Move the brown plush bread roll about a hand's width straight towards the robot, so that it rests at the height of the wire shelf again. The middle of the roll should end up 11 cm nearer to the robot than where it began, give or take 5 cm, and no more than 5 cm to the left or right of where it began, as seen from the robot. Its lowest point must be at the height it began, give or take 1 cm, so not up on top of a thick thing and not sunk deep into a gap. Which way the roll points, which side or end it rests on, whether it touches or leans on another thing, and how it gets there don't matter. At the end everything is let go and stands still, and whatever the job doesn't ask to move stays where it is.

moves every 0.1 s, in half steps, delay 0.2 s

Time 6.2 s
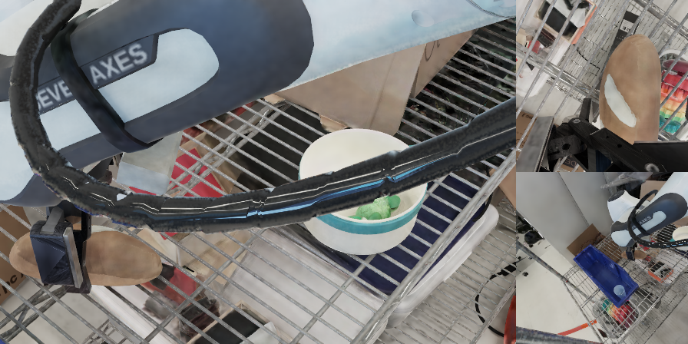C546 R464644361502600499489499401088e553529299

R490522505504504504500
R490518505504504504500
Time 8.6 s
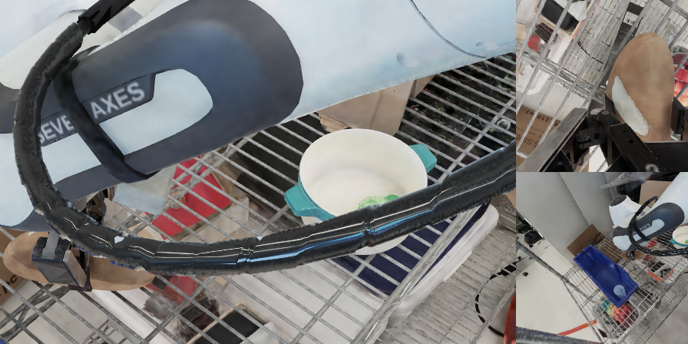C546 R462648362500600501486501401050e552532299

hold
hold
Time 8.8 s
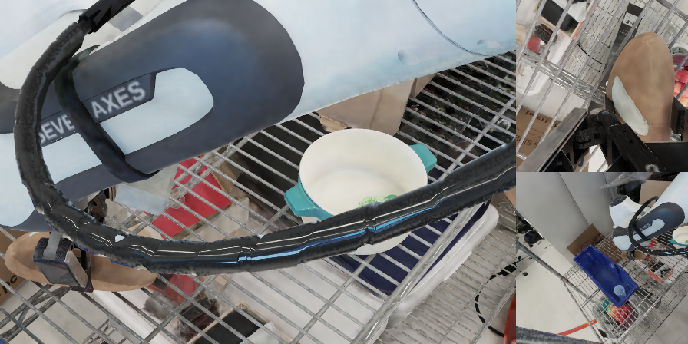C546 R463648362500600501486501401050e552532299

R504482496
R509466491
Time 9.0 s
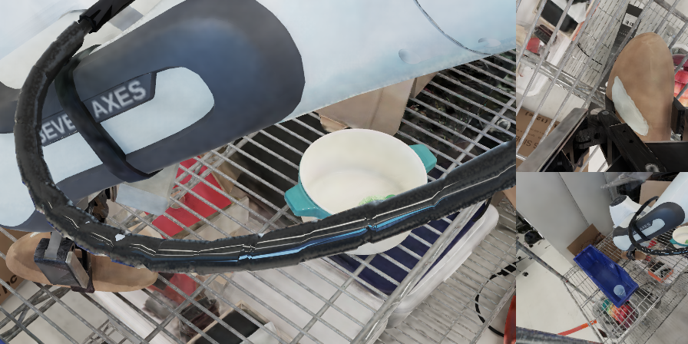C546 R463648362500600501486501401050e553532299

R530456474
R549448460
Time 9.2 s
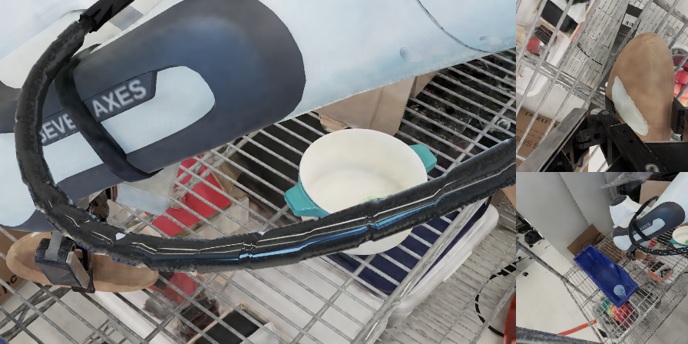C546 R463647361500600501486501401050e553530299

R547454462
R560462451
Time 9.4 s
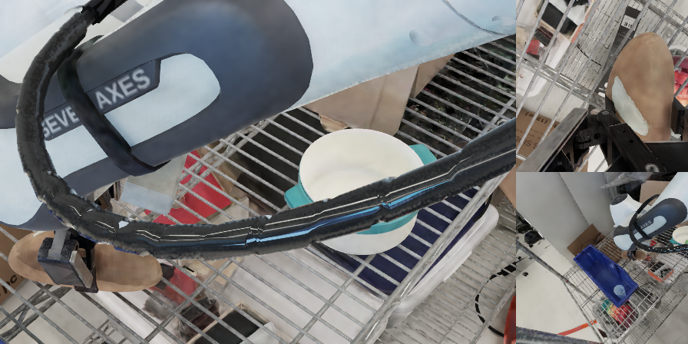C546 R465645359500600501486501401050e553525298

R567472445
R560480451
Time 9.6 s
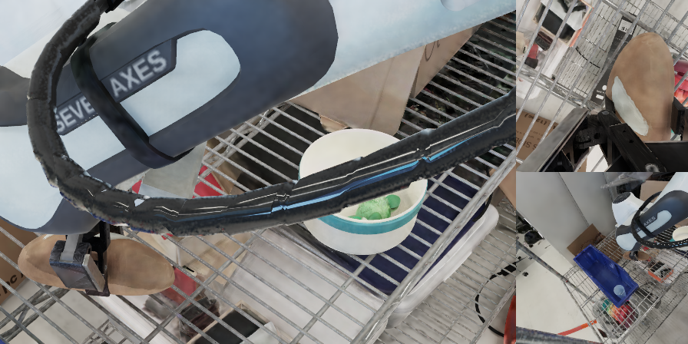C546 R469643356500600501486501401050e555518297

R556490452
R547496460
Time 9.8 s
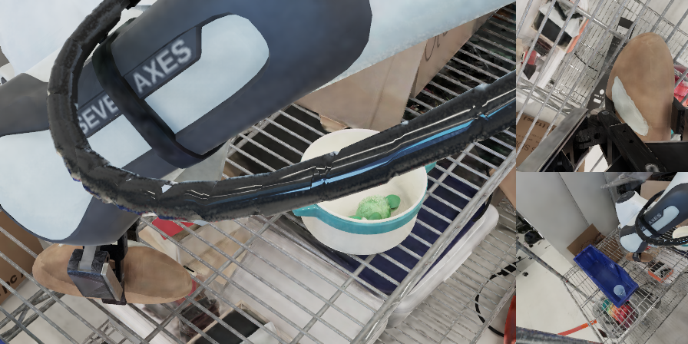C546 R474643353501600500487500401050e556513296

R537498467
R526498474
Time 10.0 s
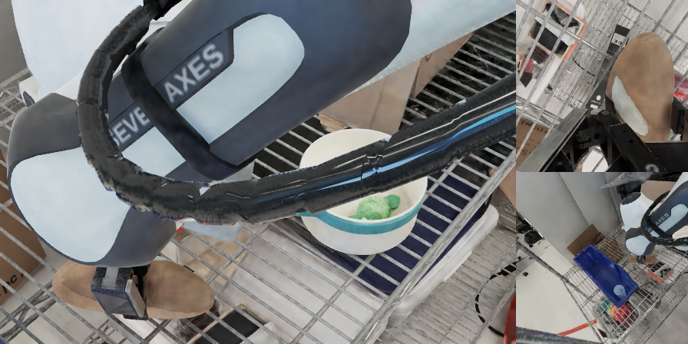C546 R479643349501600500487500401050e557509295

R516496481
R505496488
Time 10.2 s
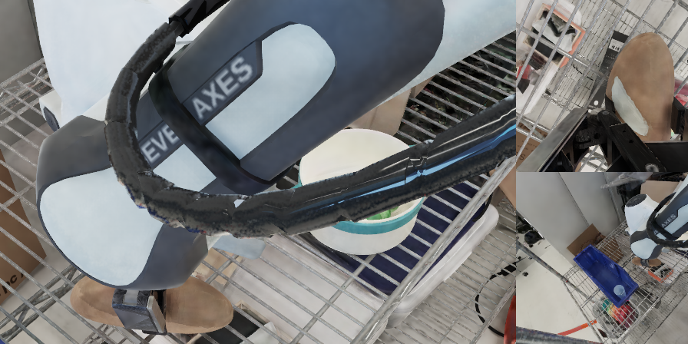C546 R482645347501600500487500401050e558506294

R496498494
R490500497
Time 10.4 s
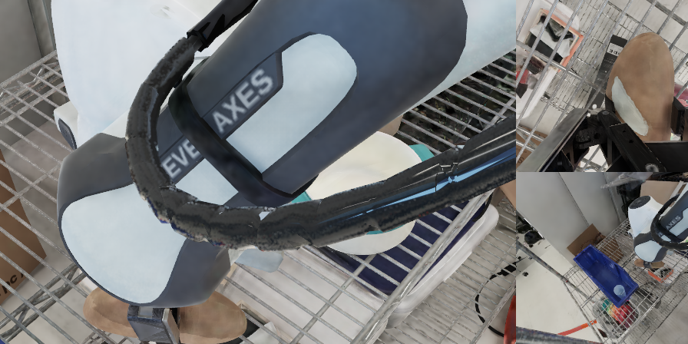C546 R485645345501600500487500401050e559505293

R488502501
R486504501
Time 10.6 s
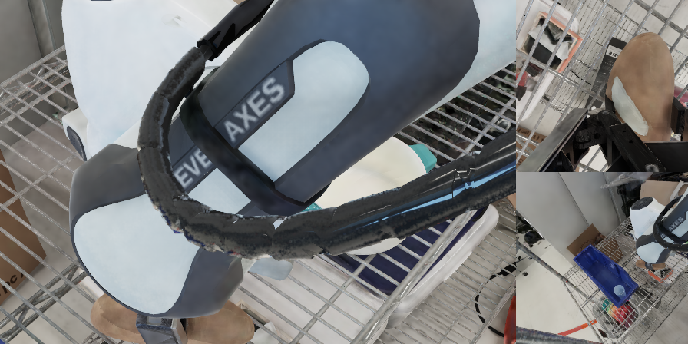C546 R486646344501600500487500401050e559505293

R484504503
R482502505
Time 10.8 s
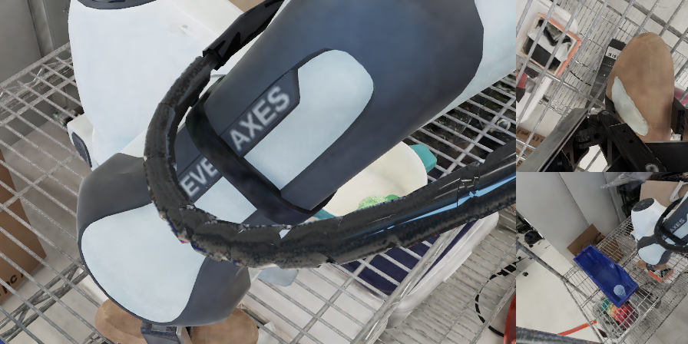C546 R486647344501600500487500401050e559505293

R480500504
R477498506
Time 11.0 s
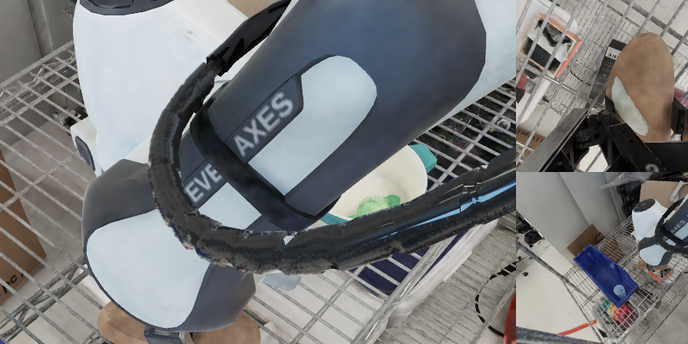C546 R487648344501600500487500401050e559505293

R477498506
R477498506
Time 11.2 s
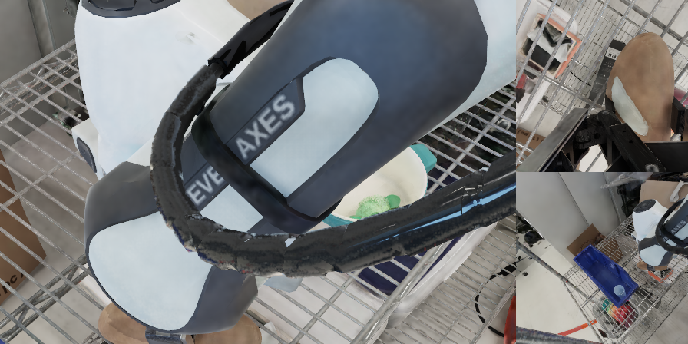C546 R487648344501600500487500401050e559505293

R477498506
R481498507
R484500505
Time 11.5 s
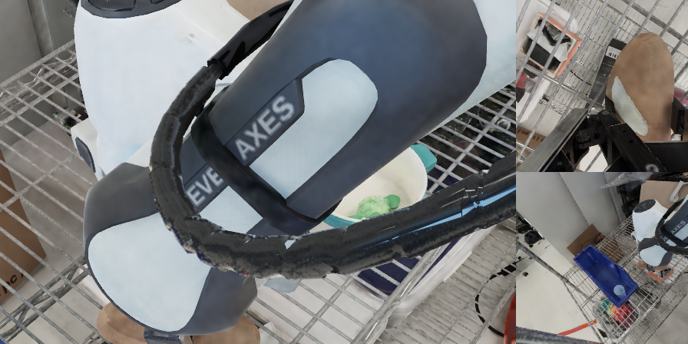C546 R486647344501600501487501401050e559505293

R490502505
R494504504
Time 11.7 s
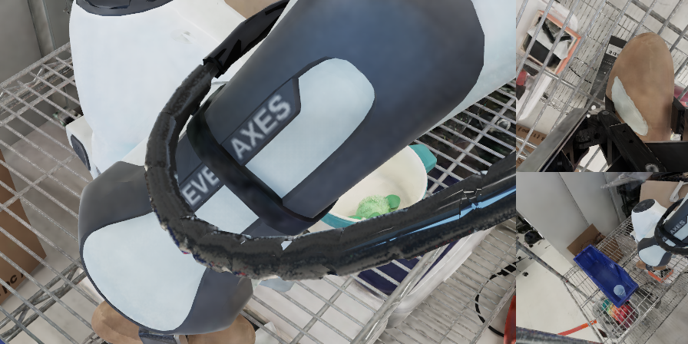C546 R485647344500600501487501401050e559505293

R498506502
R500504500
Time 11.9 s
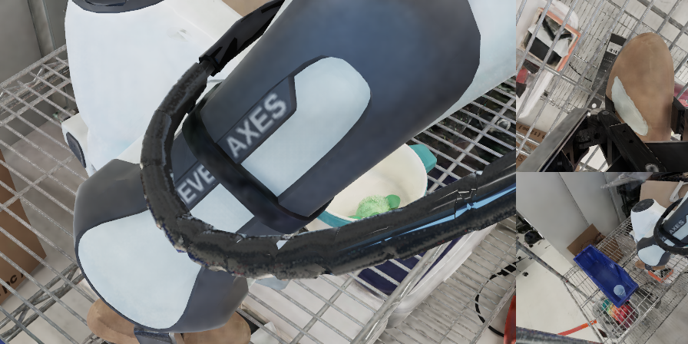C546 R484647344500600501487501401050e558505293

hold
hold
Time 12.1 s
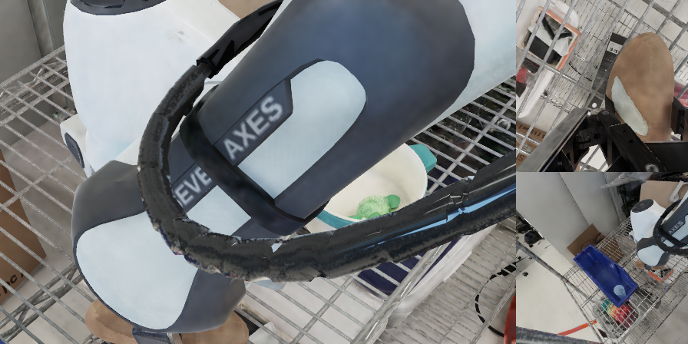C546 R484647344500600501487501401050e558506293

R502500500498500498523
R502498500498500498523
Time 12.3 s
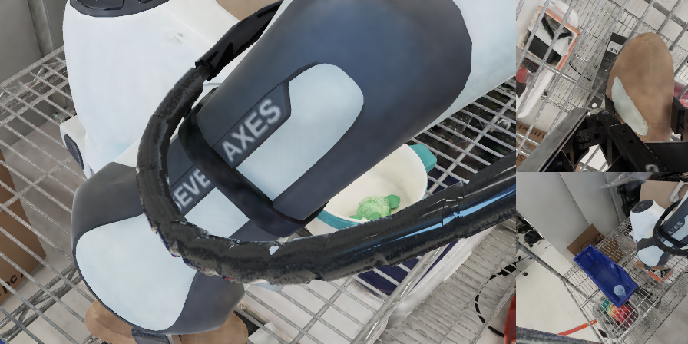C546 R484647344500600501487501401050e558506293

R502500498498500498523
R502498498498500498516
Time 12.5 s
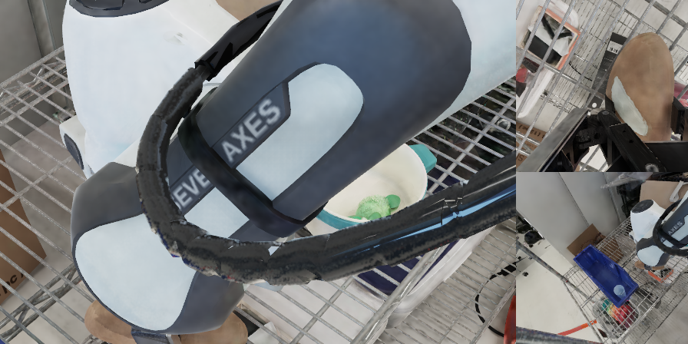C546 R484647345500600501487501401056e558506293

R504498498500500500507
hold
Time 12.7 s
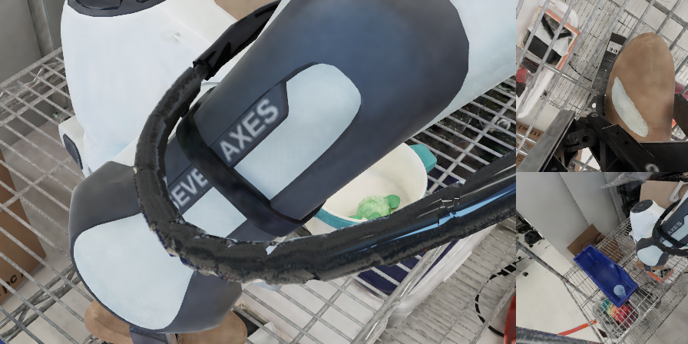C546 R484647344500600501487501401073e558506293

hold
hold
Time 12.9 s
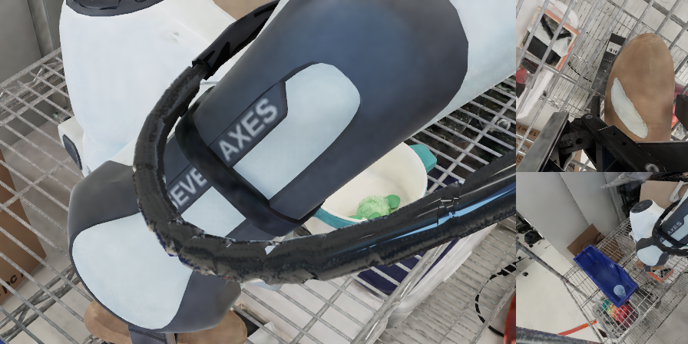C546 R484647344500600501486501401073e558506293

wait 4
R502470500500498500515
R502442500500498500515
R502400498500498500512
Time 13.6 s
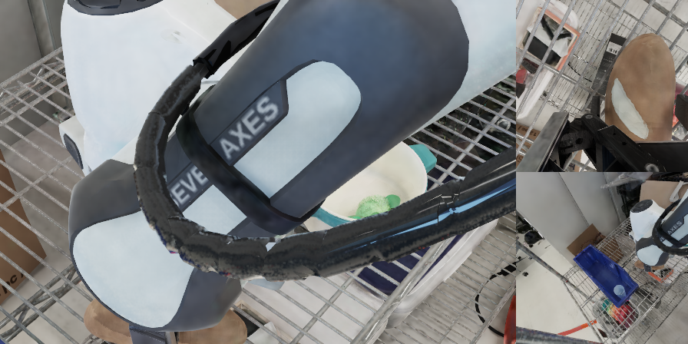C546 R484647344500600501486501401076e558506293

R508366497
R513362493
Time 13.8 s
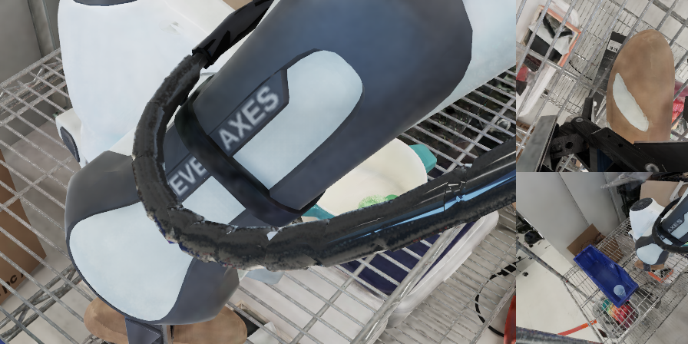C546 R482643345499600501486501401088e559503293

R517370491
R521414490
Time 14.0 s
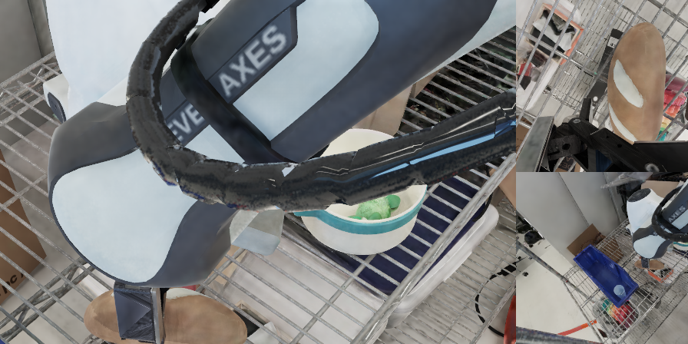C546 R481633346499600501486501401088e562498291

R521456490
R521486492
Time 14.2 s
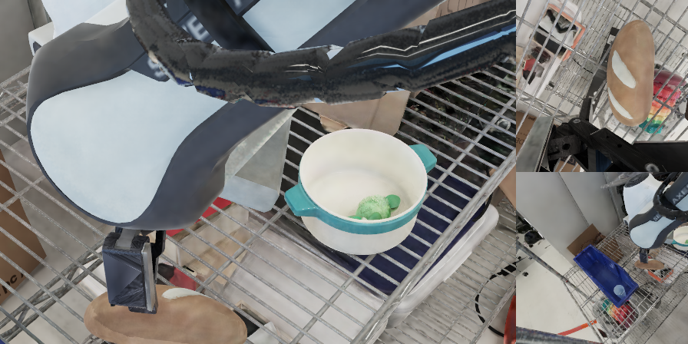C546 R481624346498600501486501401088e565494290

R517502493
R514502495
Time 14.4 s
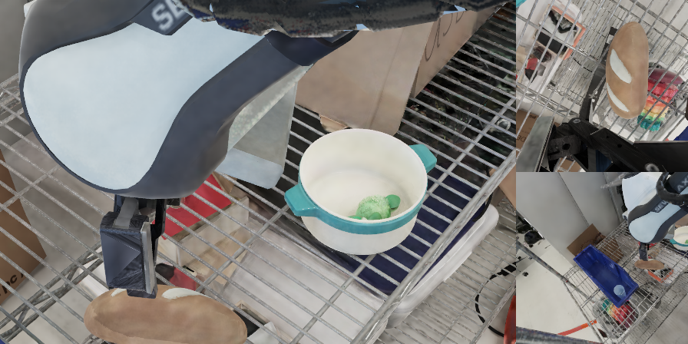C546 R482622345498600501486501401088e566492289

R510498497
R506496500
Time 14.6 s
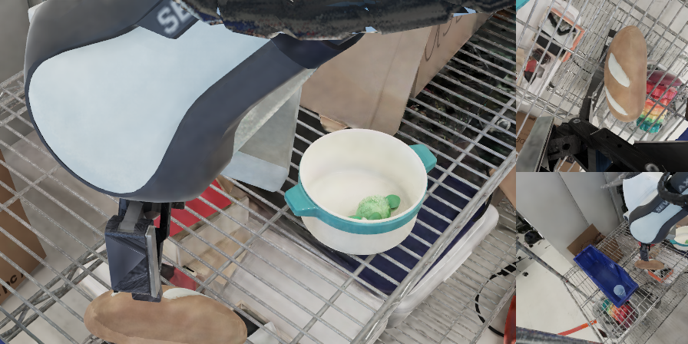C546 R483623344499600500486500401088e566492289

R504494500
R504494500
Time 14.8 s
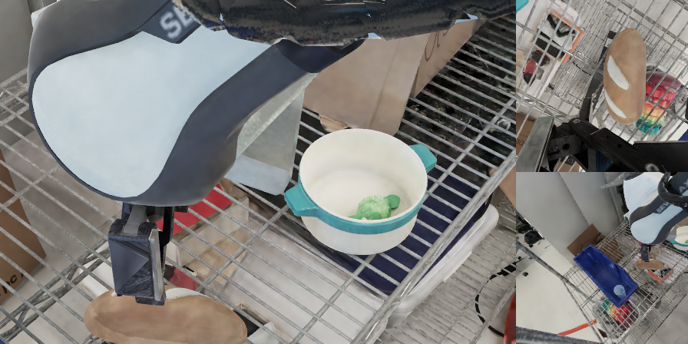C546 R483623344499600500486500401088e566492289

R504494500
R504496500
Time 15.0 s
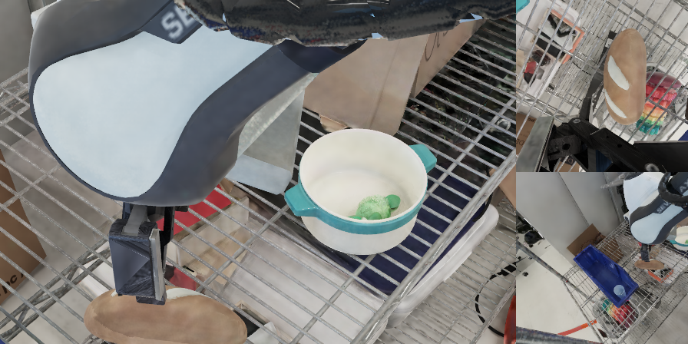C546 R484623344500600501487500401088e566491289

hold
hold
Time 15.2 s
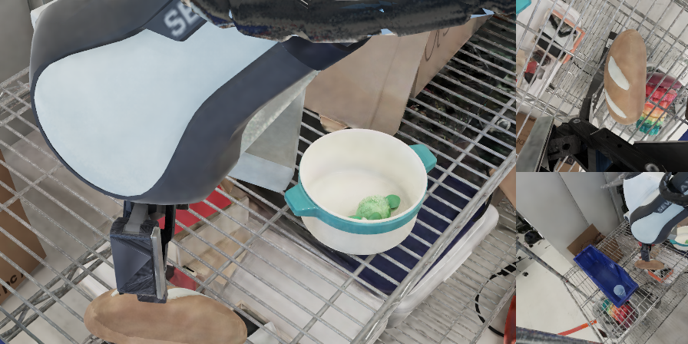C546 R484622344500600501487501401088e566491289

hold
hold
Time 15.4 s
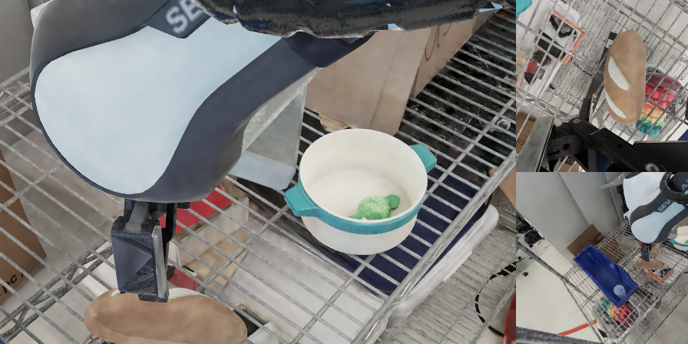C546 R484622344500600501487501401088e566491288

hold
hold
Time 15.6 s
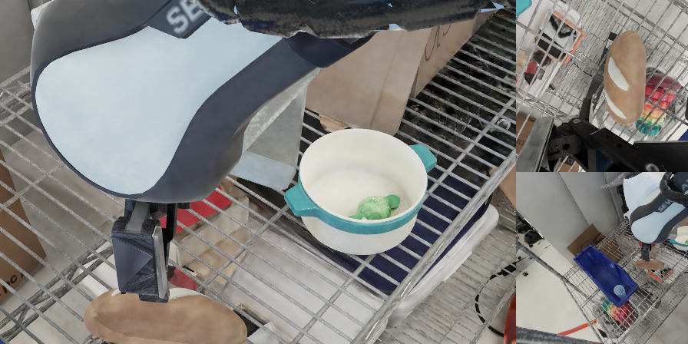C546 R484622344500600501487501401088e566491288

hold
hold
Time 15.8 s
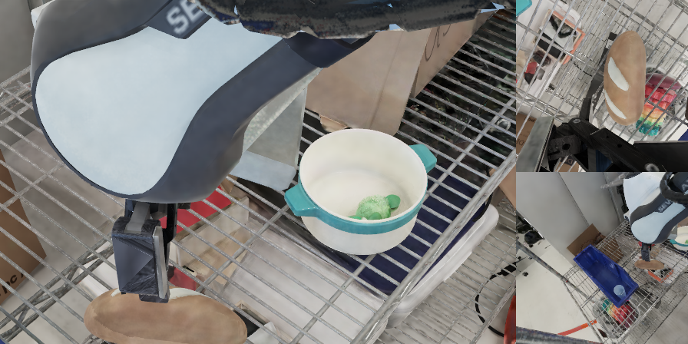C546 R484622344500600501487501401088e566491288

hold
hold
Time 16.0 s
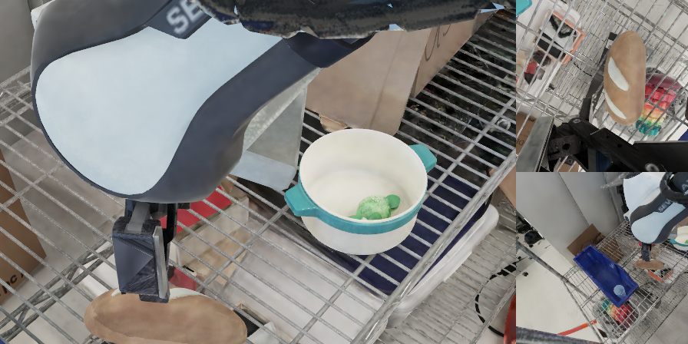C546 R484622344500600501487501401088e566491288

hold
hold
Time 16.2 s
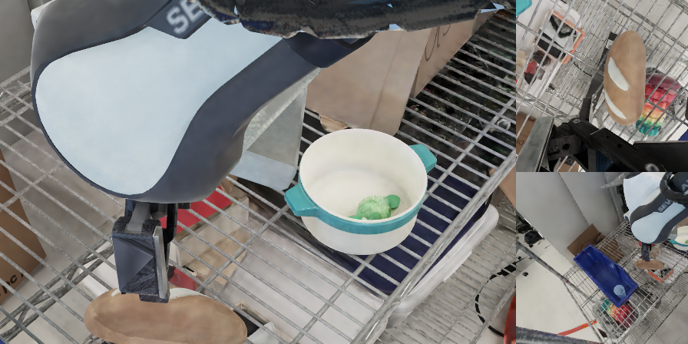C546 R484622344500600501487501401088e566491288

hold
hold
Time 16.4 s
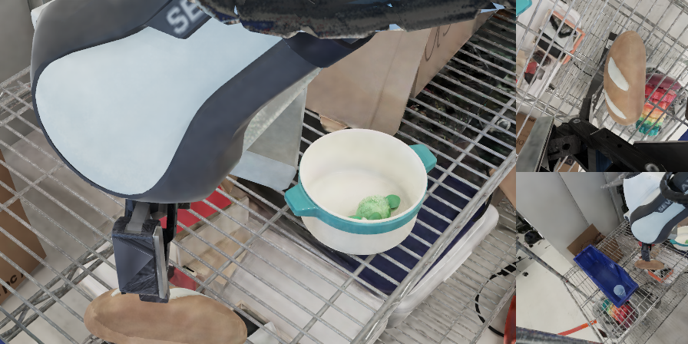C546 R484622344500600501487501401088e566491288

done
